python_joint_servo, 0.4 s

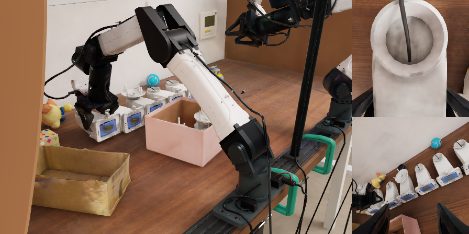R joints 37 54 42 -14 28 49, 301 -124 274, 92 10 -38, -14 -82 -55, 50. L joints -2 139 116 -50 -1 -2, 534 239 45, 28 1 -96, 2 -100 -1, 63. Camera -289 807 480, 61 -69 -40, -75 -66 -1
right.servo_j([0.644, 0.943, 0.737, -0.242, 0.488, 0.853])
right.gripper.move(0.050)
left.servo_j([-0.035, 2.429, 2.025, -0.876, -0.021, -0.032])
left.gripper.move(0.063)

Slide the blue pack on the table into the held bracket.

left.servo_j([-0.036, 2.443, 1.998, -0.850, -0.019, -0.040])
left.gripper.move(0.082)
